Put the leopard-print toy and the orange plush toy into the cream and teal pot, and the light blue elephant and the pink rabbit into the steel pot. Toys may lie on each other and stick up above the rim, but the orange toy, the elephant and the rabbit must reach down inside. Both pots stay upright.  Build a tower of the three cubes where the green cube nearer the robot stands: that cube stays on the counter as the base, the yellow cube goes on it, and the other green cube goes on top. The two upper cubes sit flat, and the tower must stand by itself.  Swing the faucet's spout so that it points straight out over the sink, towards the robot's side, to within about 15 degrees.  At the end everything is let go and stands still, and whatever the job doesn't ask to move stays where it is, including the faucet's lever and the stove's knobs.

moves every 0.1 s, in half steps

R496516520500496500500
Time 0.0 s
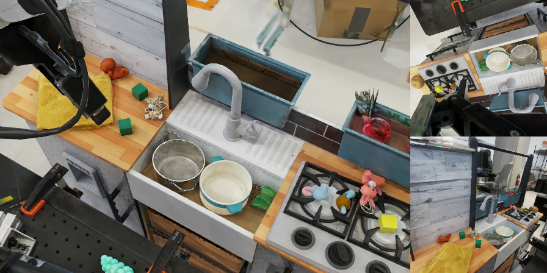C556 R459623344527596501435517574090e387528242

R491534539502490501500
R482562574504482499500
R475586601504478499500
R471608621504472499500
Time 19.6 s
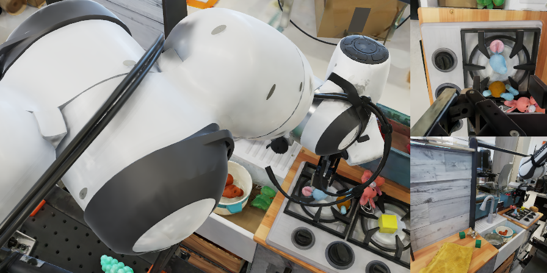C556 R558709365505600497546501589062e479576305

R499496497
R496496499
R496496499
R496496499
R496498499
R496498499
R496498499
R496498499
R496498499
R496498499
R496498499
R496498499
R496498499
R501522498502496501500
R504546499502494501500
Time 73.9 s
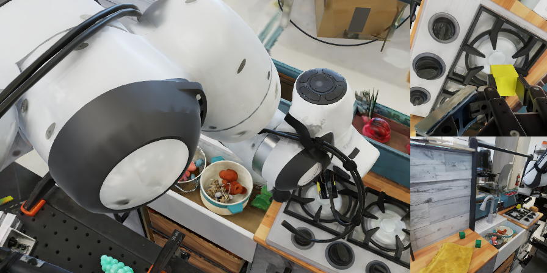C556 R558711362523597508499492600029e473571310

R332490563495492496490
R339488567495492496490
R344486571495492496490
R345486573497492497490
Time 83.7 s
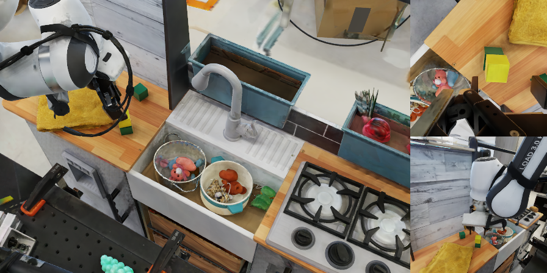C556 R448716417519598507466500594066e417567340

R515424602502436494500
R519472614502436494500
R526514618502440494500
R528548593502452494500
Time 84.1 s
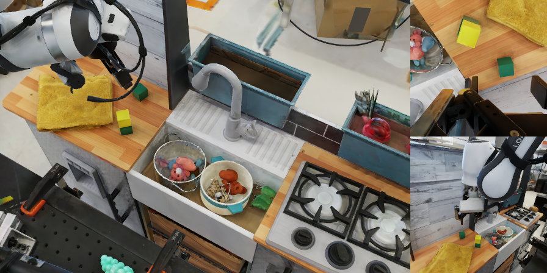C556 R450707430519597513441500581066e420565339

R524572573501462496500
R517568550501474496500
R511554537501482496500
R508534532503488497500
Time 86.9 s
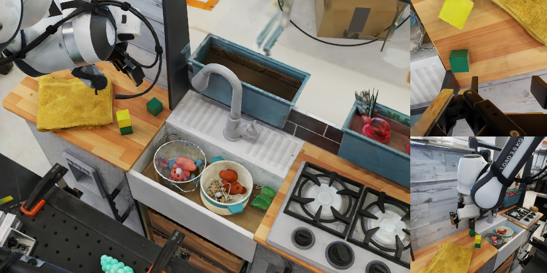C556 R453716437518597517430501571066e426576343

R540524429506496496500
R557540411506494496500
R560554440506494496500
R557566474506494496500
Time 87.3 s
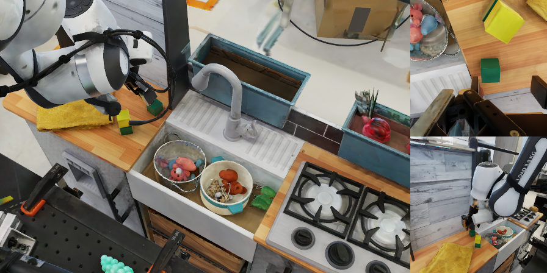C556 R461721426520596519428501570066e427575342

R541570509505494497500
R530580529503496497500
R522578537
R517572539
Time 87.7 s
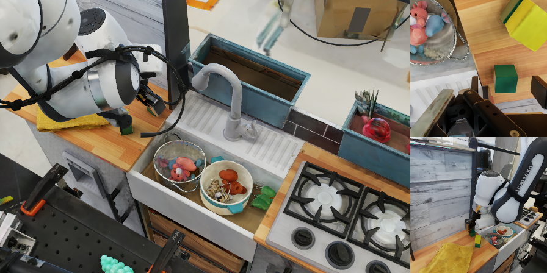C556 R464729425520596520427501569066e430581343

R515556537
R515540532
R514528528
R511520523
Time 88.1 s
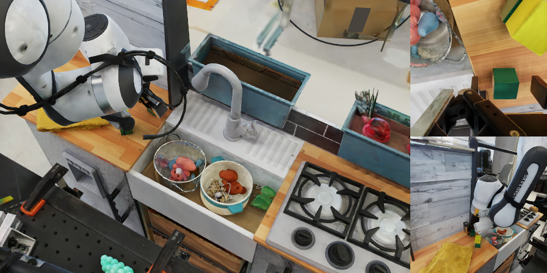C556 R465733426521596520427501568066e430586344

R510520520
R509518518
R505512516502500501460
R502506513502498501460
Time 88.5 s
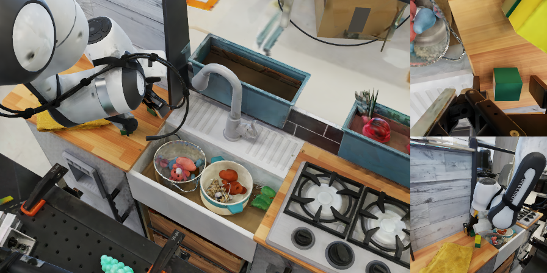C556 R466735428521595521427501568058e431589345

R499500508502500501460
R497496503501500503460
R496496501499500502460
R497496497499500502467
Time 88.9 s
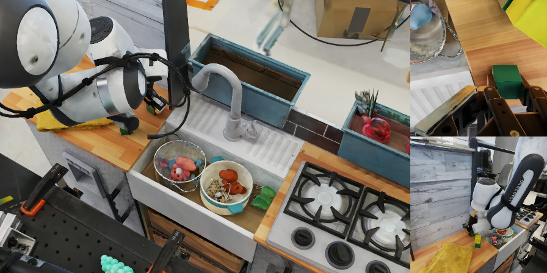C556 R466735429521595522427501568030e431590345

R497496495499500502471
R497496495500500500471
R497496495498500499471
R497496495
R497496495
R497496495
R497496495
R497496495
R497496495
R497496495
R500496494
R500496494
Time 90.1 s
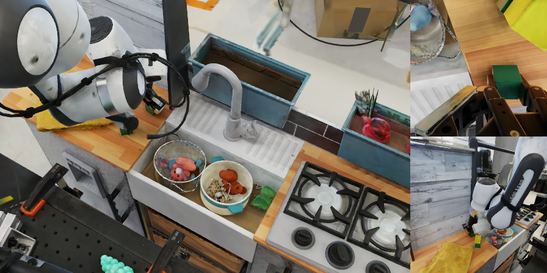C556 R466735429521595522426501568030e431590345

R501496496
R503498499
hold
hold
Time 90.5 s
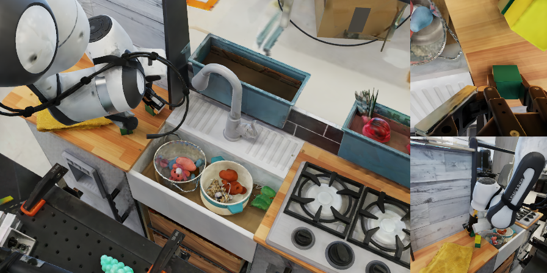C556 R466735429521596521426501568030e431589345

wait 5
R494478492502506501490
R489454482502510501490
R476412471503532499490
R464376463506552496490
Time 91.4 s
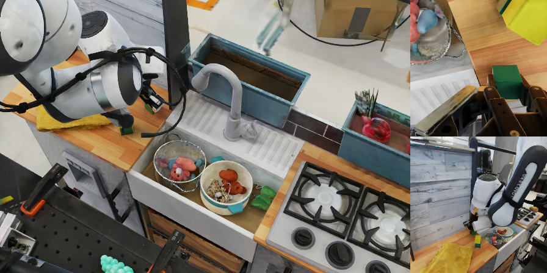C556 R466731427522595520430501571030e429586344

R440360446506566496490
R416358430504574495490
R404392420503570497490
R405424418503564497490
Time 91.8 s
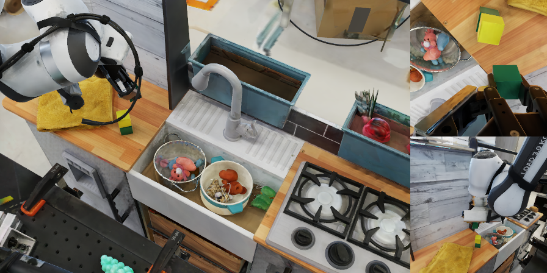C556 R454711421533594513461501592030e408568340

R438478438503544499490
R471518459503526499490
R500542481502514501490
R514552496502506501490
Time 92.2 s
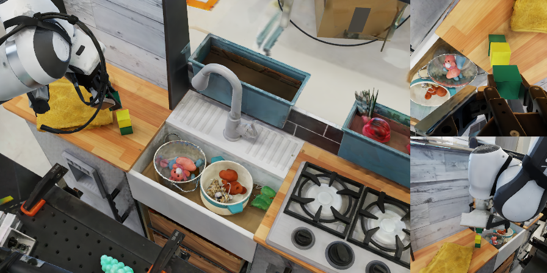C556 R447710412534594507475502597030e399563337

R514552509
R509550518
R504540527506500500490
R500532532506500500490
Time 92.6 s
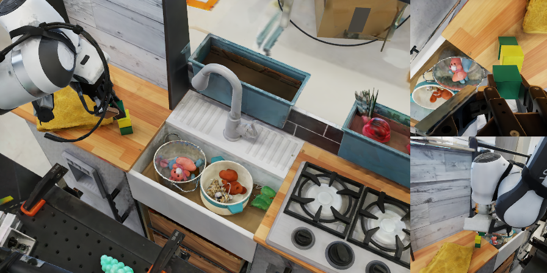C556 R449714410535593505476504597030e399566339

R500526534508500501490
R498522533508498502490
R498520531508498502490
R498520531506498502490
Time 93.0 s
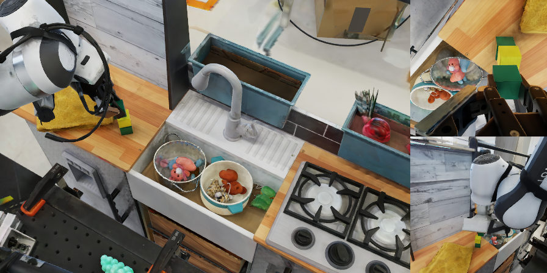C556 R449714411535593506476503597030e399567339

R500520525
R500516519
R501510511
R501504504
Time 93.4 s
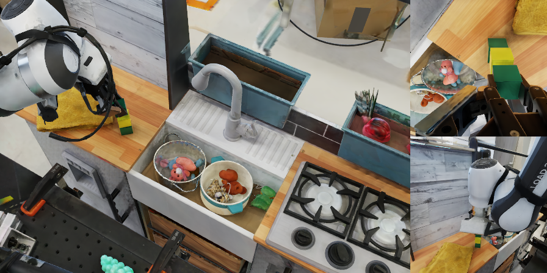C556 R449717414535593508476501597030e400570341

hold
R499494497
R497494497
R497494495
R497494495
R497494495
R497494495
R497494495
R497494495
R497494495
R497494495
R497496495
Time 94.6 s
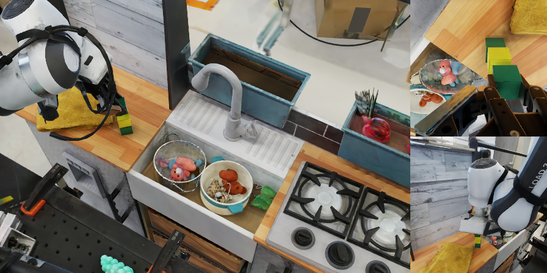C556 R449717415535593509476500597030e400570341

R498498493
R500498494
R500500494
hold
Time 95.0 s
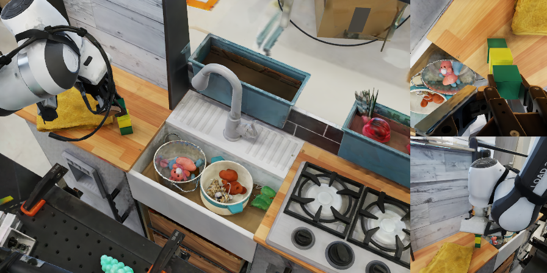C556 R449717414534594508476500597030e400570340

hold
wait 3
R503506503498502506490
R505512504498506512490
R507514504498506514490
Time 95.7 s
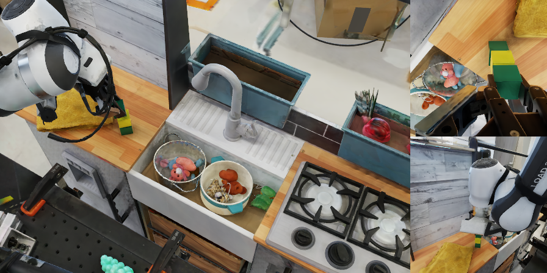C556 R448718413533594507477500597030e401569341

R508510507498504512490
R509506511498502508490
R503504509
R498504506
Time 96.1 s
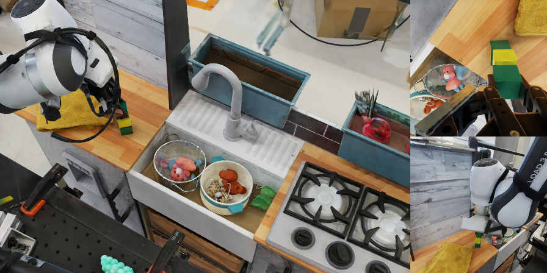C556 R450718413530595507479500598030e405569341

R496506505
R498506506
R501504504
R503504505
R503508505
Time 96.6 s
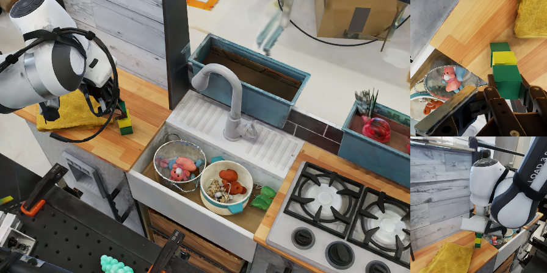C556 R449718413530595507478500598030e405569341

R502512507
R502514507
R502518507
R502518507
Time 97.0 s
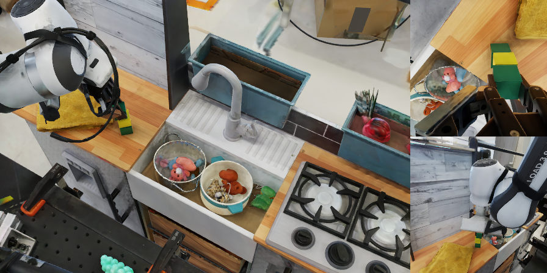C556 R449719413529595506478501598030e406569341

R504516508
R504516508
R504516508
R504516508
R504516508
R504514508
R504512508
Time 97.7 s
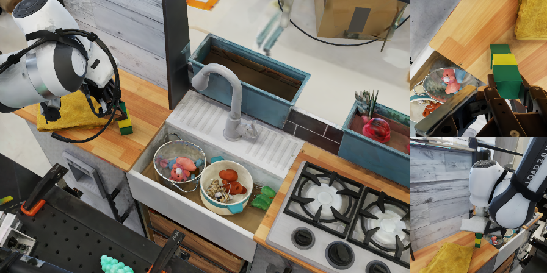C556 R449720413529596506478501598030e406570341

R503510505
R501504503
hold
hold
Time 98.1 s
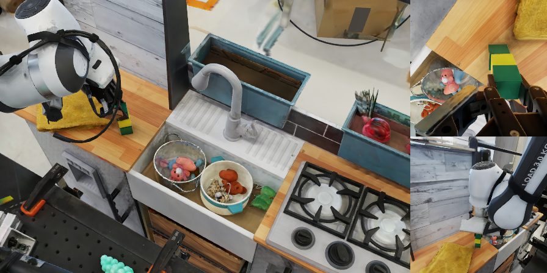C556 R449721414529596506478501598030e406571342

R498502499
R498506499
R500506500
R498506499
R499506497
R499506497
R499504497
R499504497
R499504497
R499504497
R499504497500500500540
R499504497500500500540
R498504499500500500540
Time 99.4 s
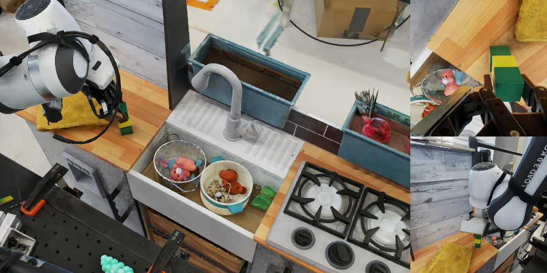C556 R449722413529596505478501598043e406571342

R501500503502500501535
R502492507502500501527
R502490507502500501517
R503490505502500501508
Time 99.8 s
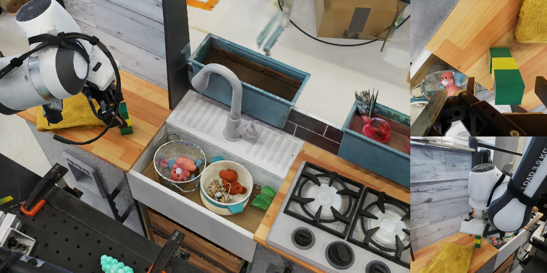C556 R449722414529596505478501598074e406572342

R502492501
R501494498
R499494497
R499494497
R498494499
R499494497
R499494497
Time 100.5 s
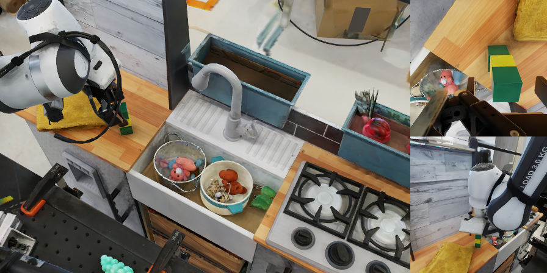C556 R449722414529596506478500598074e406572342

R496470492
R496446486
R497400484
R497364482
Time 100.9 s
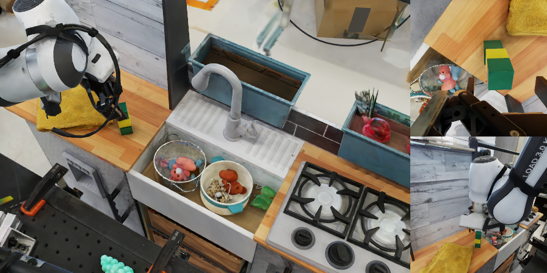C556 R449715416528596508478498598074e407566339

R498330480498502499500
R495312475496504499500
R506308468504518508500
R519312462511532516500
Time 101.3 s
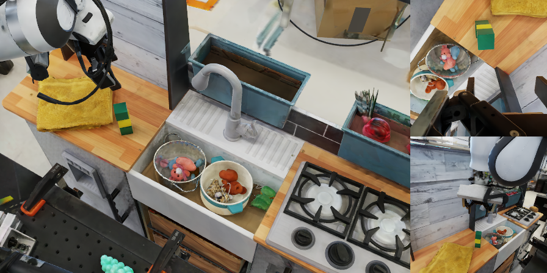C556 R450688417526596510482494598074e408549329

R562340453518542523476
R598368446522550528476
R633414443524552531480
R650452446524550531489
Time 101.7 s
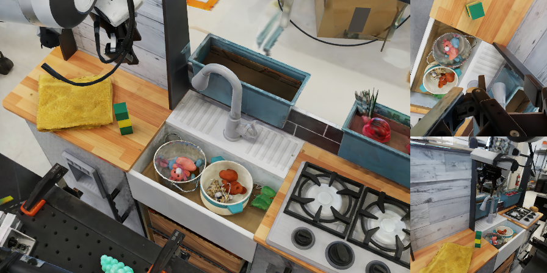C556 R463669413518597517504482598051e416537316

R657488459525550532500
R660512475526550530500
R647544506527548528500
R639566537527546526500
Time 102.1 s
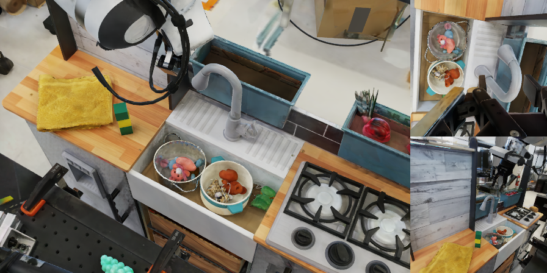C556 R488666405507596527533472590050e430536311

R602588567522540522500
R572604583519532519500
R538608582511522512500
R519606576506512506500
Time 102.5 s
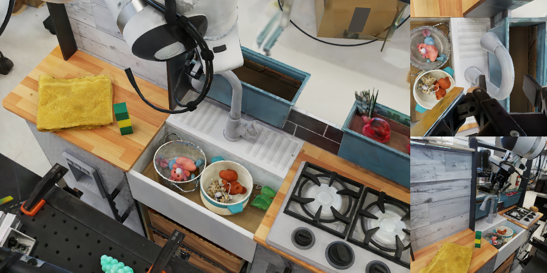C556 R501677411503593536551468580050e442546318

R511594563503506503500
R510584554
R512560540
R513542530
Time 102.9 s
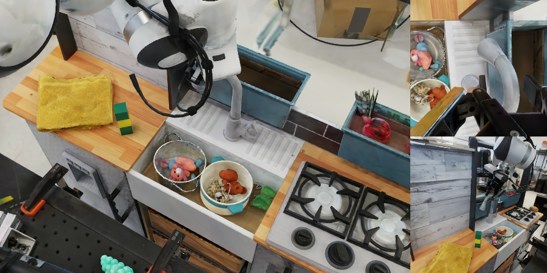C556 R501686416502593536551468579050e445553323

R511526523
R508520520
R507518517
R506520515
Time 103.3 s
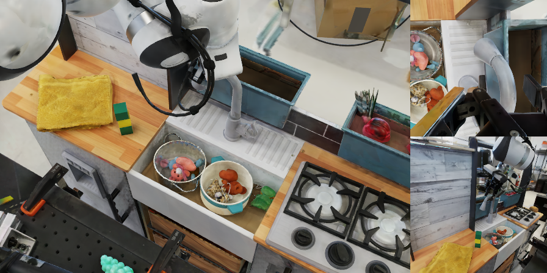C556 R502687418503593537552467579050e446555324

R504520512
R504516508
R503510505
hold
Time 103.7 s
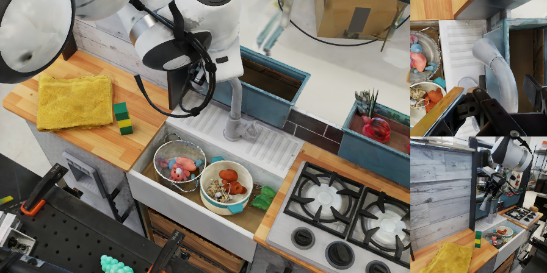C556 R502690419502593537552467579050e447558325

hold
R498494499
R497494497
R497496497
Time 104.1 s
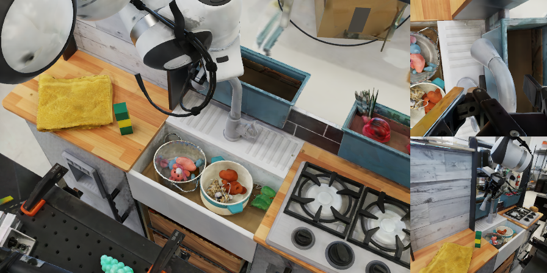C556 R503690420503593537553467578050e447558326

R497496497
R497496497
R497496497
R497496497
R497496497
R497496497
R497496497
R497496497
R497498495
R497498495
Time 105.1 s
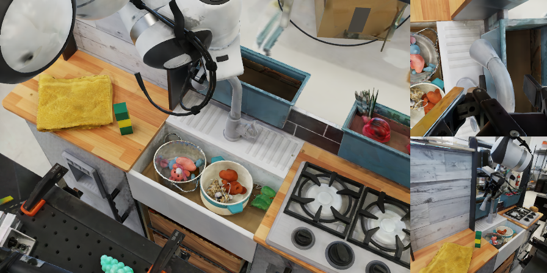C556 R503689420503593537553467578050e447558325

R496500494
R497500495
R493502489497494497500
R491504482498490493500
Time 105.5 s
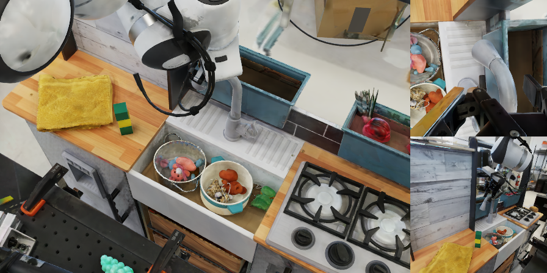C556 R502689419502593537553467578050e447557325

R488506471494474485500
R489506463492460480500
R490506453487442475500
R492502447486430472500
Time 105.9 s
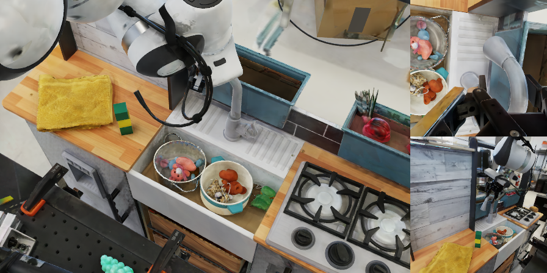C556 R500691415504594534538467586050e446556324

R500500441483418469500
R510500438481412468500
R518498439478406470500
R526498439478402472500
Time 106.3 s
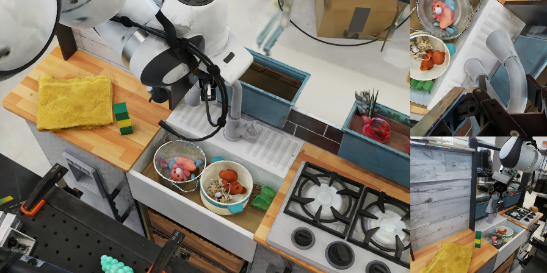C556 R499691408506596528495472596050e446553322

R531496443477400474500
R537496445476400477500
R542496450477404482500
R543498457478408484500
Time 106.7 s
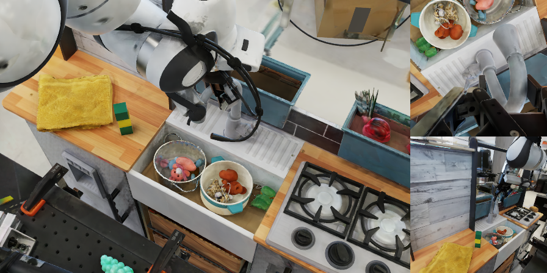C556 R504690400507598520442488581050e449551318

R542498469480420489500
R538498479482428492500
R533500490487444496500
R528500497491456497500
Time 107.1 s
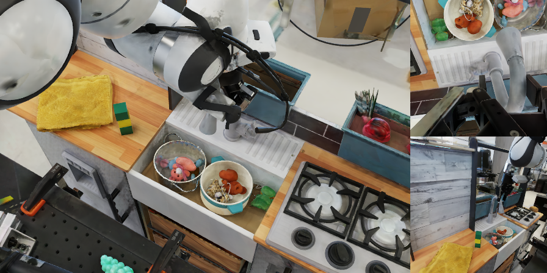C556 R507689396506599515419497559050e452550316

R523502501494472498500
R520504502496482501500
R518504504496490501500
R519504506496492501500
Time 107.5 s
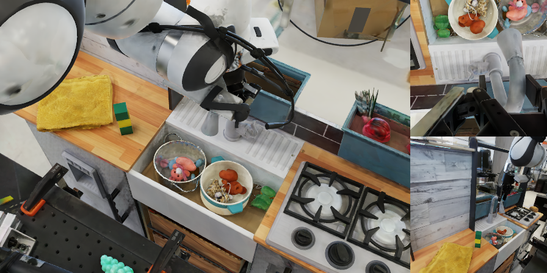C556 R508689396506599514415498553050e452550315

R519504506496492501500
R519504506497494501500
R519506506
R515510505
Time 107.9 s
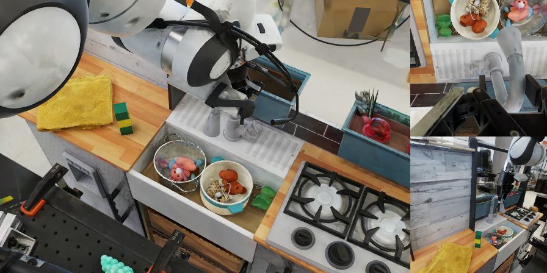C556 R509688396505599513414498551050e453551315

R511510506
R504510506
R499506504
R497502501
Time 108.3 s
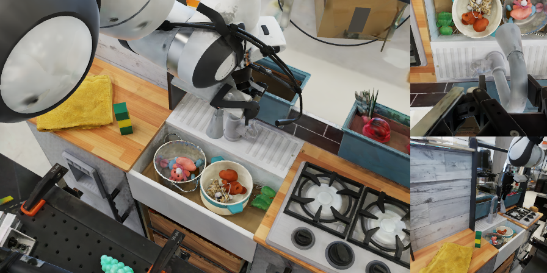C556 R510690397505599513414498551050e455552315

R496498501
R496496499
R498496499
R499496497
R499496497
R499496497
R499496497
R499496497
R499496497
R499496497
R499496497
R499496497
R499496497
R497498497
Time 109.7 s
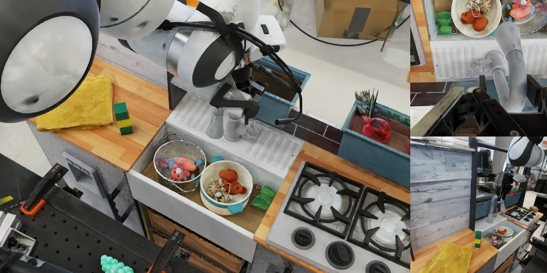C556 R510690397505599513414498551050e454552315

R493476496500500500540
R487454494498500499540
R472422476498500499537
R454400455498500499527
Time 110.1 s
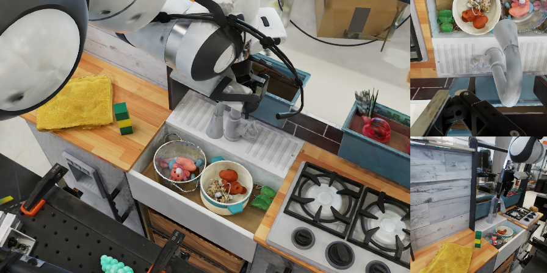C556 R510686397506599514414498550072e453550314

R435410428497500501518
R424428405497502501509
R428456407
R439474417
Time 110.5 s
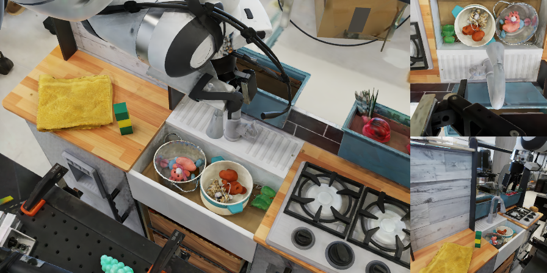C556 R501674386506599512413499550090e445538305

R461486447
R480492472
R492496491
R497498501
